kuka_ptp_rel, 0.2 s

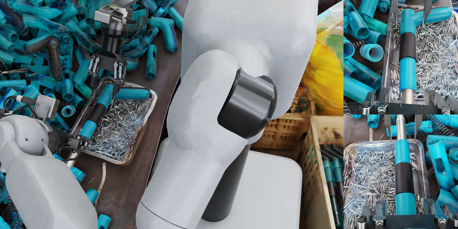R joints -43 34 -14 115 14 -34 -49, 333 -53 69, 7 62 -78, 99 -10 0, 52. L joints 32 -37 17 -109 -7 28 66, 350 88 72, -6 -55 -83, -99 10 0, 48. Camera -6 581 992, 13 -55 -82, -97 -23 0

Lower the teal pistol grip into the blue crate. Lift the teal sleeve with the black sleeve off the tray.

R: PTP_REL {A1 -0.08, A2 0.50, A3 -0.49, A4 -0.74, A5 -0.45, A6 0.47, A7 0.16}
R: GRIP(51.9)
L: PTP_REL {A1 0.29, A2 -0.58, A3 0.46, A4 0.37, A5 0.41, A6 -0.11, A7 -0.50}
L: GRIP(47.9)
